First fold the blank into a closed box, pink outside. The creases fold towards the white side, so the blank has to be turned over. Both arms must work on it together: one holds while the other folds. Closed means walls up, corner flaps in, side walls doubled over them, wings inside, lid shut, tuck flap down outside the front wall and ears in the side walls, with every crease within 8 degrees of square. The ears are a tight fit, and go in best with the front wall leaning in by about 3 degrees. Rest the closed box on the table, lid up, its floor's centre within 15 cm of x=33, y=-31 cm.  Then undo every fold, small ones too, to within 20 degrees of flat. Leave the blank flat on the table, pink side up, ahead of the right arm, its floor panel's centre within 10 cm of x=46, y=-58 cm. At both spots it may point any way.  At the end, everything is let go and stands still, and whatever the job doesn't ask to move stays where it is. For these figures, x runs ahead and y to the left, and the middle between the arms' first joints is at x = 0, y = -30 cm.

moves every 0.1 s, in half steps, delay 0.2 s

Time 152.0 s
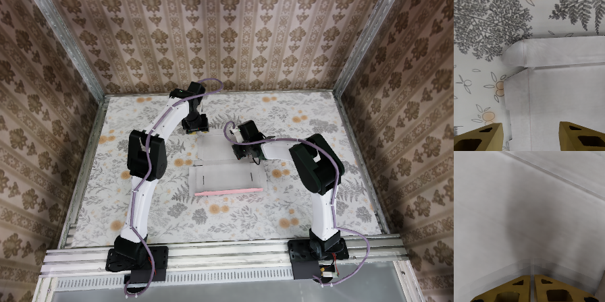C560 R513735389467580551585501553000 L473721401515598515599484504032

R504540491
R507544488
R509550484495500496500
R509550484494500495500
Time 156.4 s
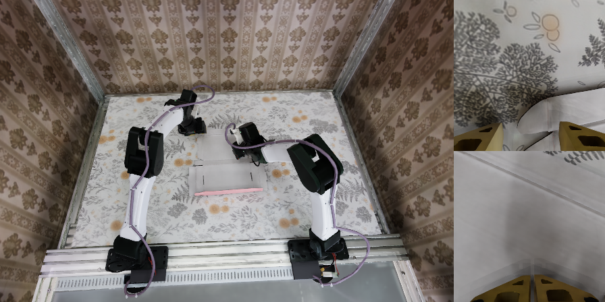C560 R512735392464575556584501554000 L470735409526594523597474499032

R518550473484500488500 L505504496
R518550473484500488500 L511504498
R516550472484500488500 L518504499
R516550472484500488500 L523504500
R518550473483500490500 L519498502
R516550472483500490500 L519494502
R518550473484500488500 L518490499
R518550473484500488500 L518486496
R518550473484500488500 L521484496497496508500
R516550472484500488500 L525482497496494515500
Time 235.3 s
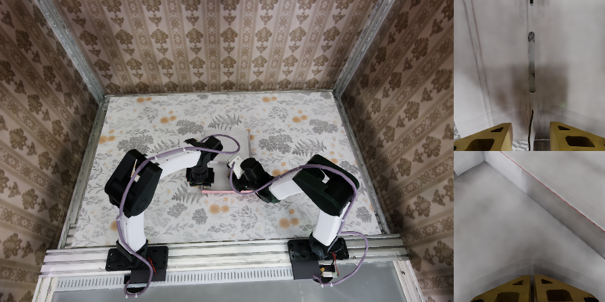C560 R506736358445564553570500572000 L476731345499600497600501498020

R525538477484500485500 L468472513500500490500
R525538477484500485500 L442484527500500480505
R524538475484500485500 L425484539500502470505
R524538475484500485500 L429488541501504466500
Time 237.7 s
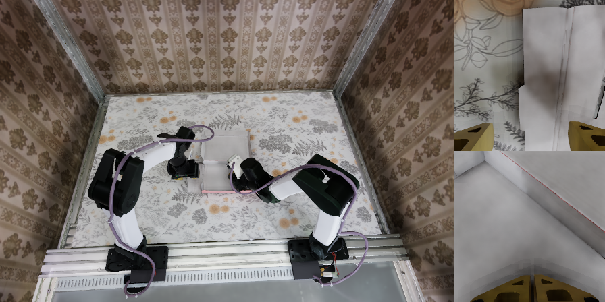C560 R506736358445564553570500572000 L463733353514599499599486500044

R525538477484500485500 L506516499498504496500
R525538477484500485500 L503510500
R524538475484500485500
R525538477484500485500
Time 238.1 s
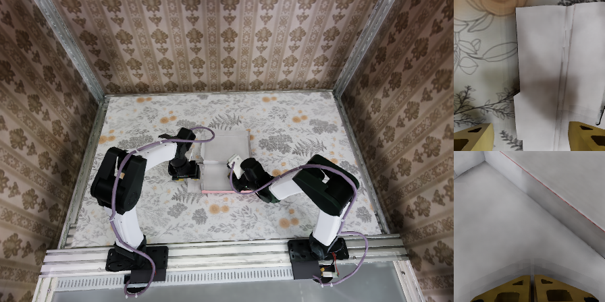C560 R506736358445564553570500572000 L464735353516599497599484498044

R525538477484500485500
R525538477484500485500 L507498500
R524538475484500485500 L512498501
R525538477484500485500 L519500502
R525538477484500485500 L520498503
R525538477484500485500 L528498503
R524538475484500485500 L530498503
R525538477484500485500 L526498505
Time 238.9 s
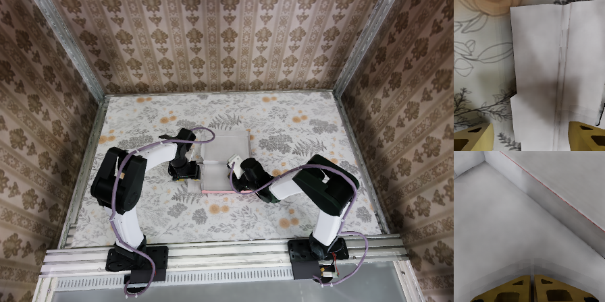C560 R506736358445564553570500572000 L465735353516599497599484497044

R525538477484500485500 L518498506
R525538477484500485500 L514492505500494497500
R524538475484500485500 L514488505499494494500
R525538477484500485500 L514482505499494494500
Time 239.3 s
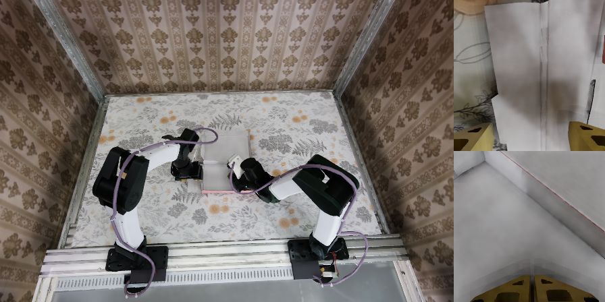C560 R506736358445564553570500572000 L467735352516599498599484496044

R525538477484500485500 L514476505499494492500
R525538477484500485500 L511472508502494491500
R524538475484500485500 L513468510501494488500
R525538477484500485500 L516464509501496488500
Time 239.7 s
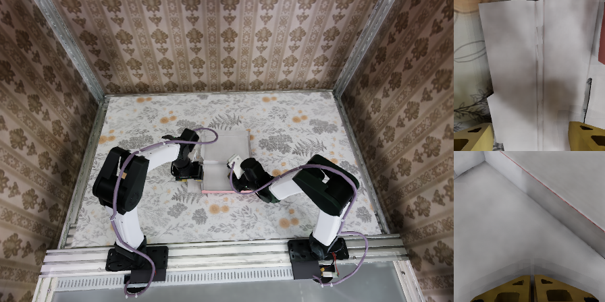C560 R506736358445564553570500572000 L467735352517598497598483497044

R525538477484500485500 L517460508502496487500
R525538477484500485500 L517460508501496488500
R524538475484500485500 L517462508503498490500
R525538477484500485500 L517462508503498490500
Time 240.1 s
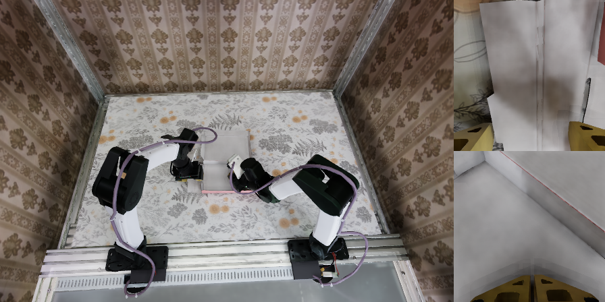C560 R506736358445564553570500572000 L467735352519598496598481498044

R525538477484500485500 L517462508504498491500
R525538477484500485500 L517462508504498491500
R524538475484500485500 L517462508504498491500
R525538477484500485500 L514464508504498491500
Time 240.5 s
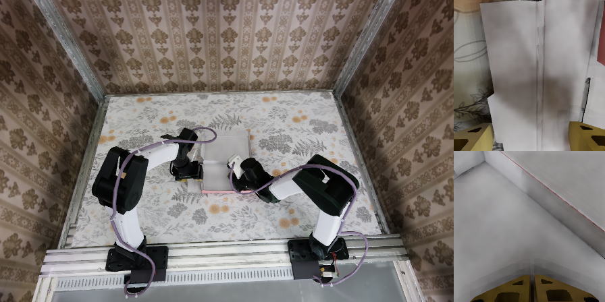C560 R506736358445564553570500572000 L467735352520598496598480498044

R525538477484500485500 L511472508505498494500
R525538477484500485500 L508484509504498495500
R524538475484500485500 L505496506
R525538477484500485500 L499504504
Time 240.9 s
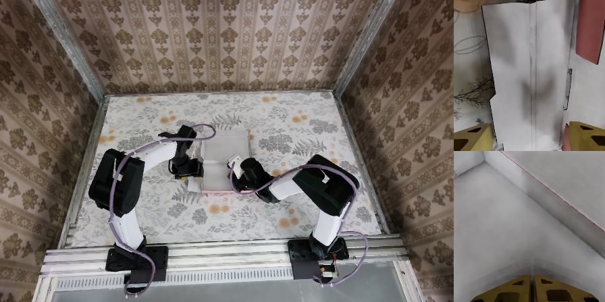C560 R506736358445564553570500572000 L468730353523597497597477498045

R525538477484500485500 L495506504
R525538477484500485500 L495506504
R525538477484500485500 L494506501
R525538477484500485500 L494506501
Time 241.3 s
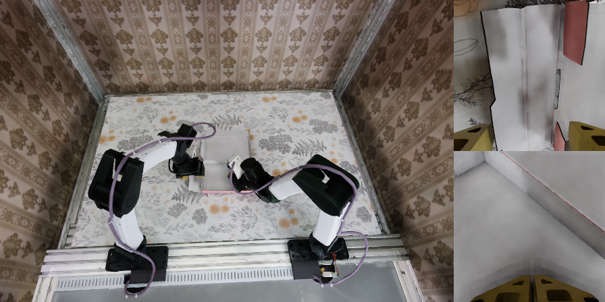C560 R506736358445564553570500572000 L469729353525597497597475499045

R525538477484500485500 L494506501
R524538475484500485500 L494506501
R524538475484500485500 L494506501
R525538477484500485500 L494506501
R525538477484500485500 L497506500
R525538477484500485500 L498506499
R524538475484500485500 L498504499
R525538477484500485500 L500504497
R525538477484500485500 L500504497
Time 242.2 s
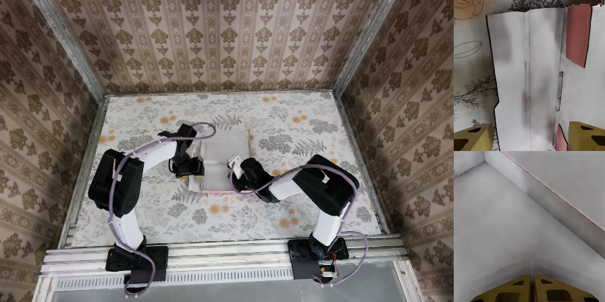C560 R506736358445564553570500572000 L469730353524597498597476499045

R525538477484500485500 L500504497
R524538475484500485500 L500504497
R525538477484500485500 L500504497
R525538477484500485500 L490504497498502489500
R525538477484500485500 L482504497498502476500
R524538475484500485500 L484506495498504466500
R525538477484500485500 L489500494499504459500
R525538477484500485500 L506492499503506452500
R525538477484500485500 L516486499506508449500
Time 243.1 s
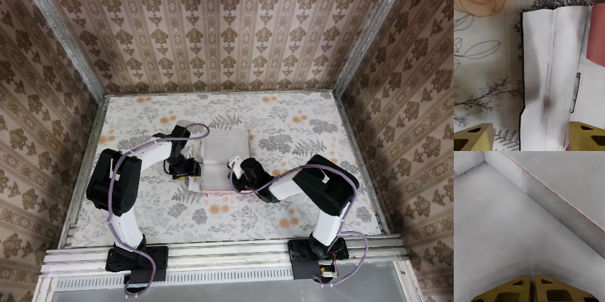C560 R506736358445564553570500572000 L465733353532594496595468502045

R524538475484500485500 L516484499507508448500
R525538477484500485500 L516484499507508448500
R525538477484500485500 L516484499506508459500
R525538477484500485500 L516484499506508472500
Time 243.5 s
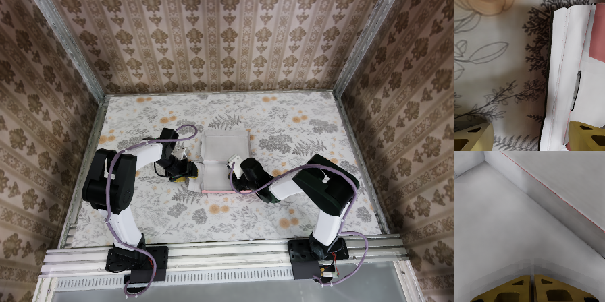C560 R506736358445564553570500572000 L465733353551586496586449503045

R524538475484500485500 L522488497504508481500
R525538477484500485500 L525492494504506485500
R525538477484500485500 L529496492501504488500
R525538477484500485500 L532498491500504490500
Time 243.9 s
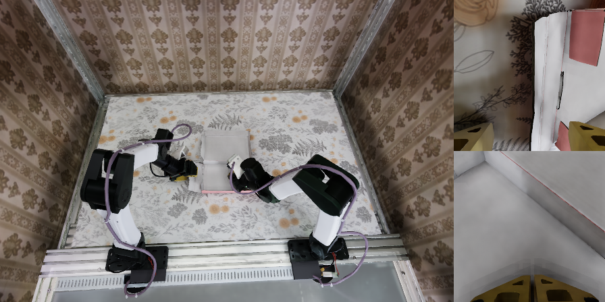C560 R506736358445564553570500572000 L466732354557582498582443500045

R525538477484500485500 L536498489497502490500
R525538477484500485500 L534498488497502490500
R524538475484500485500 L530498490496500492500
R524538475484500485500 L527498491496500495500
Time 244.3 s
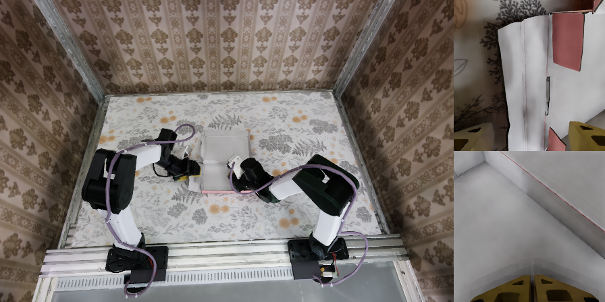C560 R506736358445564553570500572000 L471732354558581498581442498045

R525538477484500485500 L527496491497500498500
R525538477484500485500 L525496494497500500500
R525538477484500485500 L518496496
R525538477484500485500 L513492502499498504500
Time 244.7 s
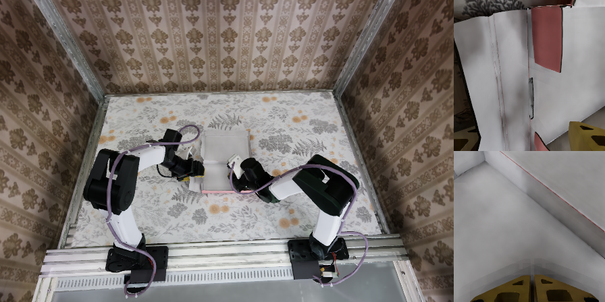C560 R506736358445564553570500572000 L474732353558581497581442498045

R525538477484500485500 L512490504500498510500
R525538477484500485500 L514486505502498514500
R524538475484500485500 L515484504501498516500
R524538475484500485500 L509486502499498512500
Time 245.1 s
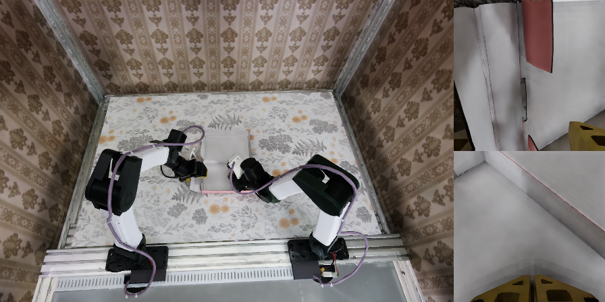C560 R506736358445564553570500572000 L476732353555584497584445498045

R525538477484500485500 L502488501498498506500
R525538477484500485500 L497490500
R525538477484500485500 L498492499
R525538477484500485500 L498492499
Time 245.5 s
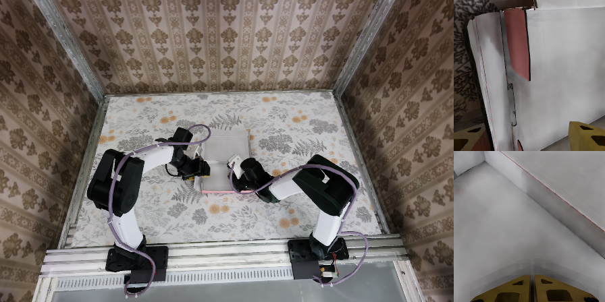C560 R506736358445564553570500572000 L478731354550587498587450497045

R525538477484500485500 L498492499
R525538477484500485500 L500492500
R524538475484500485500 L500494500
R524538475484500485500 L500496500
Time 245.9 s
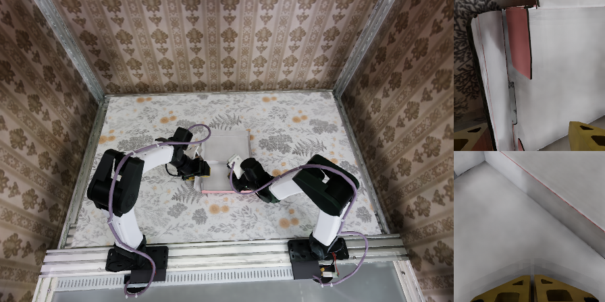C560 R506736358445564553570500572000 L478731353549587498587451498045

R525538477484500485500
R525538477484500485500
R525538477484500485500 L502496501
R525538477484500485500 L502496501
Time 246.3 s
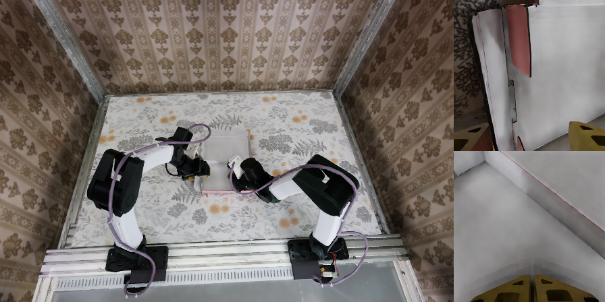C560 R506736358445564553570500572000 L477730353549587497587451498045

R525538477484500485500 L502496501
R525538477484500485500
R524538475484500485500
R525538477484500485500
R525538477484500485500
R525538477484500485500
R524538475484500485500
R524538475484500485500 L506498499500500513500
R525538477484500485500 L511498498501500526500
R525538477484500485500 L513500500502500537500
R525538477484500485500 L511508498502500544500
R525538477484500485500 L500520497499496552500
R525538477484500485500 L494530495496496555500
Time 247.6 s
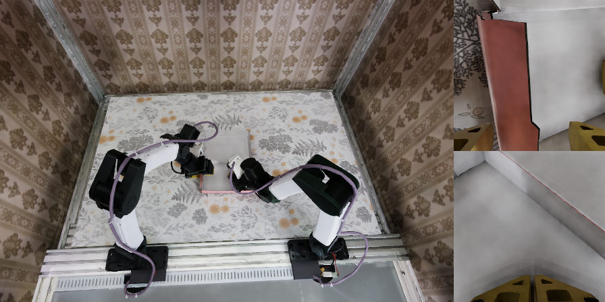C560 R506736358445564553570500572000 L481727354539592499592461496045

R525538477484500485500 L494534495495496556500
R524538475484500485500 L496534495498496556500
R524538475484500485500 L494530495499496542500
R525538477484500485500 L494528495498498526500
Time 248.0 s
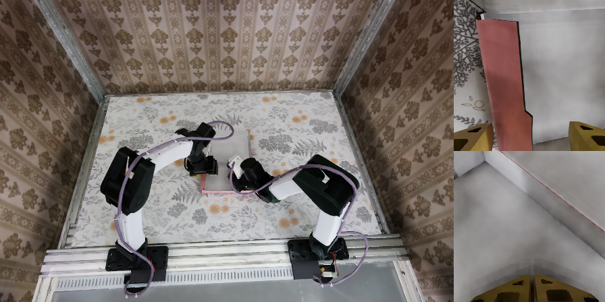C560 R506736358445564553570500572000 L482727354515599498599484496045

R527538478484500485500 L494526495498498513500
R525538477484500485500 L495524496497498510500
R524538475484500485500 L494526495497500510500
R524538475484500485500 L494526495497500510500
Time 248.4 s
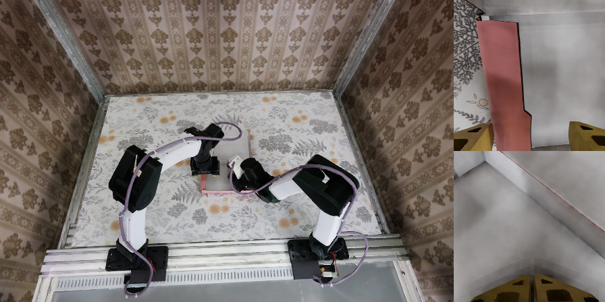C560 R506736358445564553570500572000 L482728354509600499600491497045

R525538477484500485500 L494524495498500509500
R525538477484500485500 L494524495497500508500
R525538477484500485500 L491520496498500506500
R525538477484500485500 L491516496
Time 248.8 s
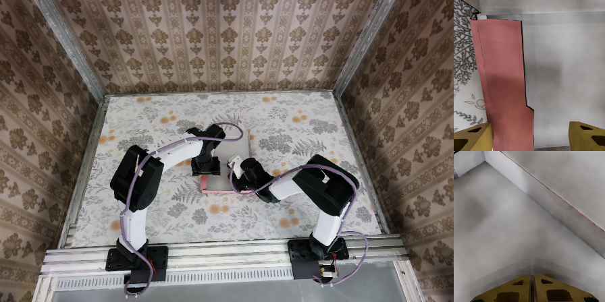C560 R506736358445564553570500572000 L483729354507600499600493497045

R525538477484500485500 L491516496
R525538477484500485500 L491516496
R524538475484500485500 L494496498
R524538475484500485500 L497478500
R525538477484500485500 L471446498497500510500
R525538477484500485500 L445416496499500514500
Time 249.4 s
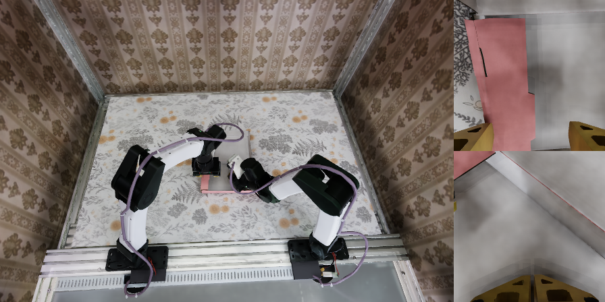C560 R506736358445564553570500572000 L483729354507600499600493497045

R525538477484500485500 L445428493499500514500
R525538477484500485500 L456442492500502510500
R525538477484500485500 L468454496504502505482
R525538477484500485500 L478456499504504501482
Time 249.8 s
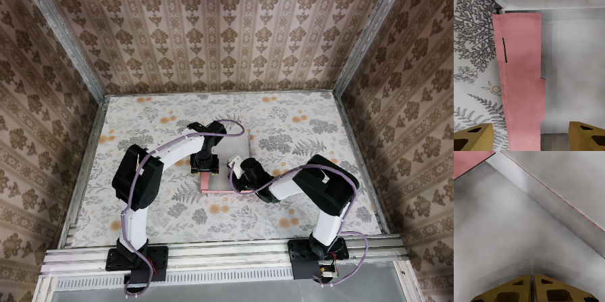C560 R506736358445564553570500572000 L480724353500600495600500498045

R524538475484500485500 L482458504507502498490
R524538475484500485500 L484458505507502498500
R525538477484500485500 L488462506510502497500
R525538477484500485500 L494474505507502498500
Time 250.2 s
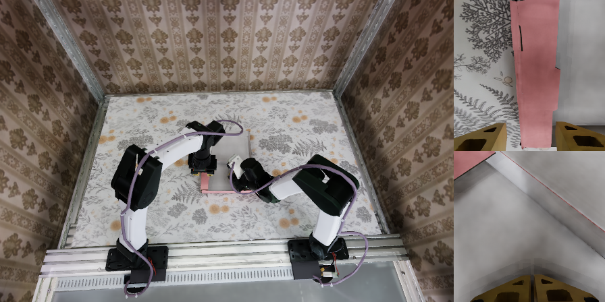C560 R506736358445564553570500572000 L478722353499600495600501498027

R525538477484500485500 L499490502
R525538477484500485500
R525538477484500485500 L500506500
R525538477484500485500 L500506500
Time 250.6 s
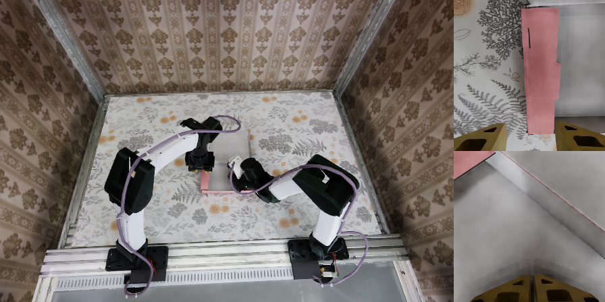C560 R506736358445564553570500572000 L477718353500600498600500497027

R524538475484500485500 L500506500
R524538475484500485500 L500504500
R525538477484500485500 L500504500
R525538477484500485500 L500504500
R525538477484500485500 L500504500
R525538477484500485500 L500504500
R525538477484500485500 L500504500
R525538477484500485500 L500504500
R524538475484500485500 L500504500
R525538477484500485500 L500504500
R525538477484500485500 L500504500
R525538477484500485500 L500504500
R524538475484500485500 L500504500
R524538475484500485500 L500504500
R525538477484500485500 L501504498
R525538477484500485500 L501504498
R525538477484500485500 L501504498
R525538477484500485500
R525538477484500485500
R525538477484500485500
R525538477484500485500
R524538475484500485500 L500512500500500487500
R524538475484500485500 L499518502499500474500
R525538477484500485500 L500520503499500462500
R525538477484500485500 L510504510505502451500
R525538477484500485500 L524488515511504443500
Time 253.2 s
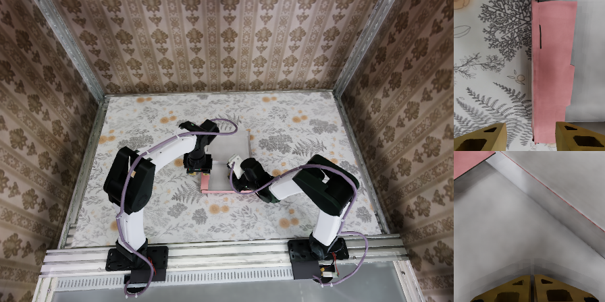C560 R506736358445564553570500572000 L473724352504600494600496500027

R525538477484500485500 L530482517513506440500
R525538477484500485500 L532476517512508454494
R525538477484500485500 L534472515511508466494
R524538475484500485500 L532468514512510477500
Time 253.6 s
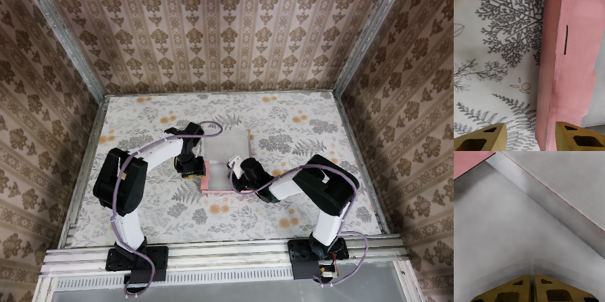C560 R506736358445564553570500572000 L472727352522597493598478503026

R524538475484500485500 L526468509510508483500
R525538477484500485500 L521470506508506486500
R527538478484500485500 L518472503507506488500
R525538477484500485500 L515486504507504490500
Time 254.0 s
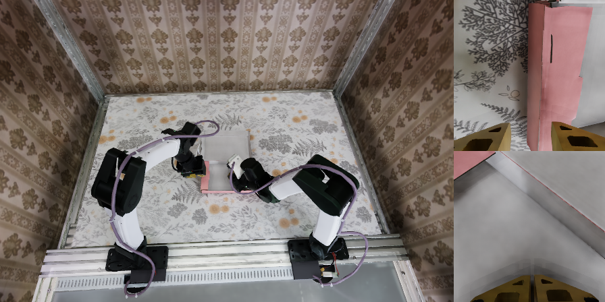C560 R506736358445564553570500572000 L474727353529596495596471501022

R524538475484500485500 L510504503505504494500
R524538475484500485500 L506512502
R525538477484500485500 L503520500
R525538477484500485500 L503522502
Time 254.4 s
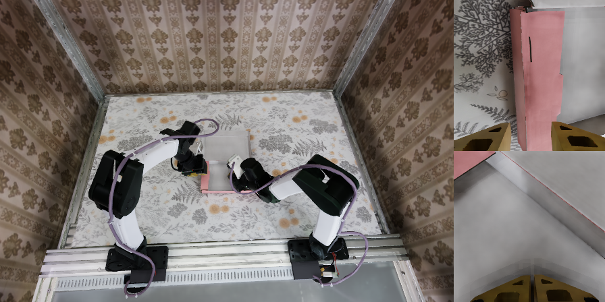C560 R506736358445564553570500572000 L476725353533594497594467498022

R525538477484500485500 L503528500
R525538477484500485500 L501528498
R525538477484500485500 L501524498
R525538477484500485500 L500520500
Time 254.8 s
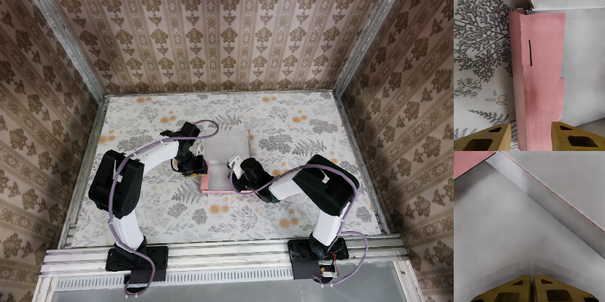C560 R506736358445564553570500572000 L476727354534594498594466498022

R524538475484500485500 L503518500
R524538475484500485500 L507518498
R525538477484500485500 L511520498
R525538477484500485500 L514520498
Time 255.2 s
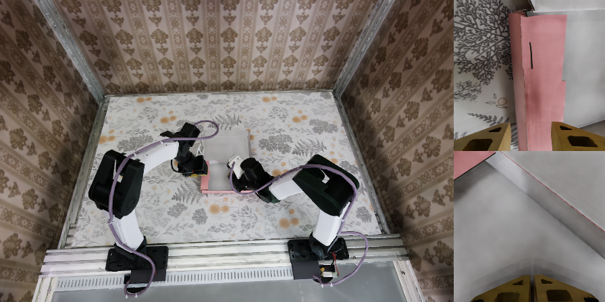C560 R506736358445564553570500572000 L476727354534594499594466497022

R525538477484500485500 L514520498
R525538477484500485500 L508520499496498502500
R525538477484500485500 L507520500493496502500
R525538477484500485500 L506520499493496502500
R524538475484500485500 L504520498493496502500
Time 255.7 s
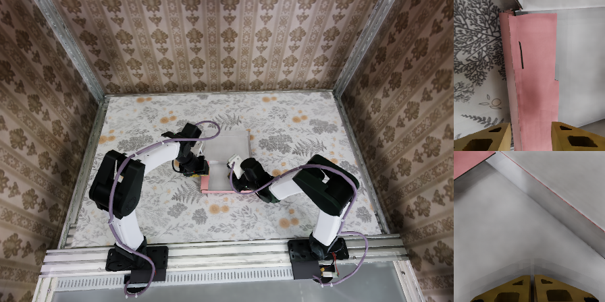C560 R506736358445564553570500572000 L477727354534594499594466496022

R524538475484500485500 L506516499496498502500
R525538477484500485500 L504508501
R525538477484500485500 L503502502
R525538477484500485500
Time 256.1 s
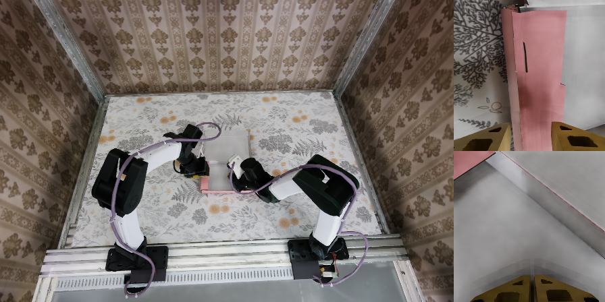C560 R506736358445564553570500572000 L478729353534594497594466497022

R525538477484500485500
R525538477484500485500
R525538477484500485500
R524538475484500485500
R524538475484500485500
R525538477484500485500
R525538477484500485500
R525538477484500485500 L500504503500500510500
R525538477484500485500 L500508503501500518500
R525538477484500485500 L497512500499500527500
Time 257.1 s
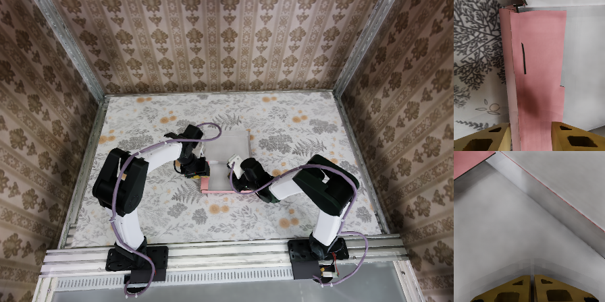C560 R506736358445564553570500572000 L478729353534594497594466498022

R525538477484500485500 L495516496500498530500
R524538475484500485500 L494518495498498539500
R524538475484500485500 L494520495499498547500
R525538477484500485500 L492516494499498537500
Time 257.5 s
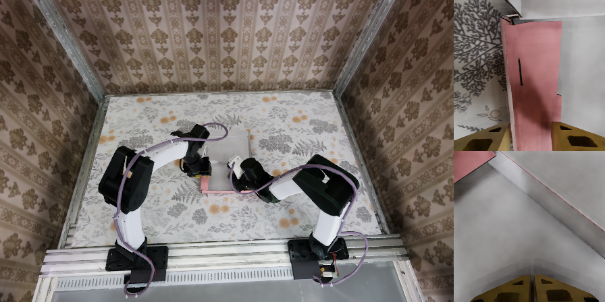C560 R506736358445564553570500572000 L479731354520598498598480497022

R525538477484500485500 L492512491499498522500
R525538477484500485500 L493506492498498509500
R525538477484500485500 L495504494
R525538477484500485500 L495504494
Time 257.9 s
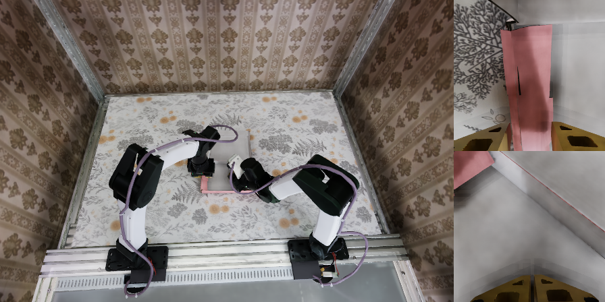C560 R506736358445564553570500572000 L478732355507600499600493497022

R525538477484500485500 L496504495
R524538475484500485500 L496504495
R524538475484500485500 L496504495
R525538477484500485500 L496502495
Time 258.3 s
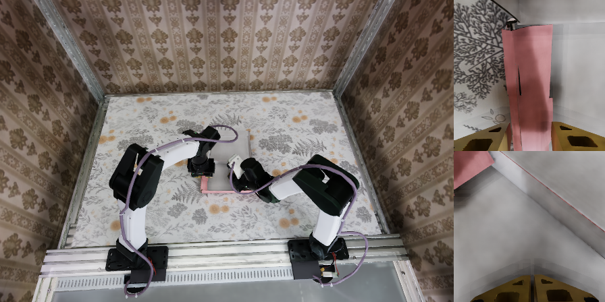C560 R506736358445564553570500572000 L478733355506600499600494498022

R525538477484500485500 L496500495
R525538477484500485500 L496500495
R525538477484500485500 L496500495
R525538477484500485500 L496500495
R525538477484500485500 L496500495
R524538475484500485500 L498500496
R525538477484500485500 L498500496
R525538477484500485500 L498500496
R525538477484500485500
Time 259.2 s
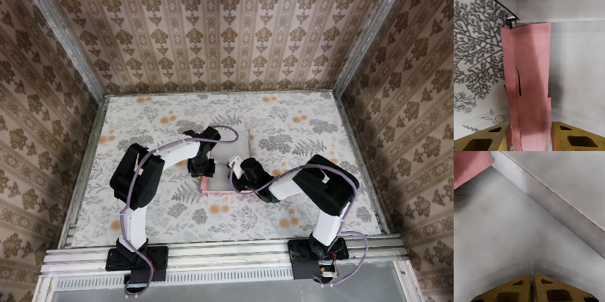C560 R506736358445564553570500572000 L478733354505600498600494497022

R524538475484500485500
R525538477484500485500
R525538477484500485500
R525538477484500485500 L496502502500500503500
R524538475484500485500 L494502501501500506500
R525538477484500485500 L493504500500500510500
R525538477484500485500 L492506501500500513500
R525538477484500485500 L492504504502500511494
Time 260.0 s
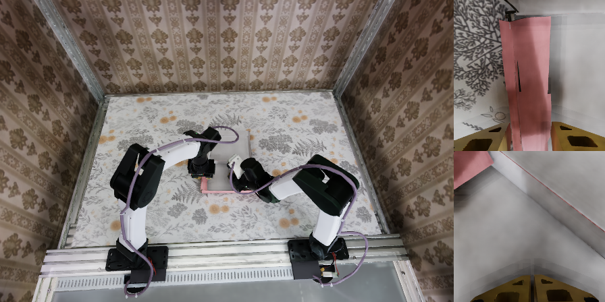C560 R506736358445564553570500572000 L478733353504600497600495497022

R524538475484500485500 L491502506502500507494
R525538477484500485500 L490500507502498504493
R525538477484500485500 L492500507
R525538477484500485500 L492500507503500502495
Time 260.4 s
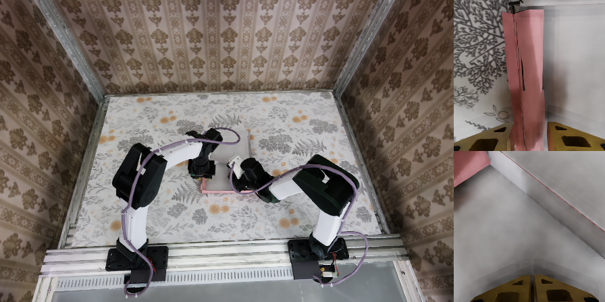C560 R506736358445564553570500572000 L477734353501600497600499497015

R524538475484500485500 L494500508
R525538477484500485500 L494500508
R525538477484500485500 L495500506
R525538477484500485500 L495500506
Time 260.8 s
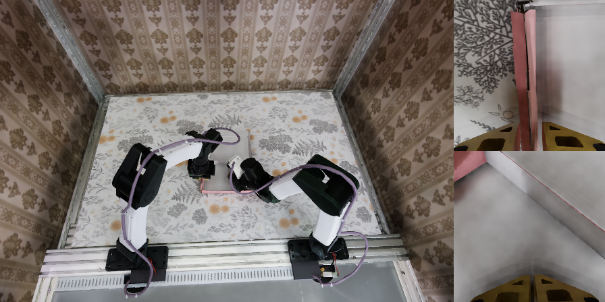C560 R506736358445564553570500572000 L477734353499600497600500497010

R524538475484500485500 L495500506
R525538477484500485500 L495500506
R525538477484500485500 L498500506
R525538477484500485500 L499500504
R524538475484500485500 L499500504501500498491
R525538477484500485500 L499500504501500498491
R525538477484500485500 L502500504
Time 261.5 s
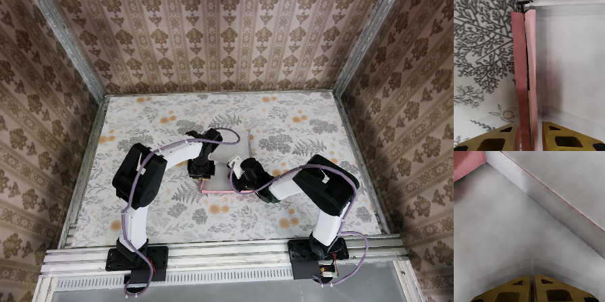C560 R506736358445564553570500572000 L477734353499600497600501497008

R525538477484500485500 L502500504
R524538475484500485500 L502500504
R525538477484500485500
R525538477484500485500
R525538477484500485500
R524538475484500485500
R525538477484500485500
R525538477484500485500
R525538477484500485500
R524538475484500485500
R525538477484500485500
R525538477484500485500
R525538477484500485500 L502500501502502501514
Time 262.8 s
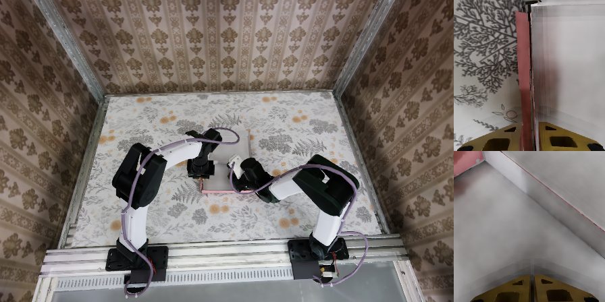C560 R506736358445564553570500572000 L476734353499600497600501497005

R524538475484500485500 L502500501503502500512
R525538477484500485500 L500500500501502498509
R525538477484500485500
R525538477484500485500 L498496496
R524538475484500485500 L498496499
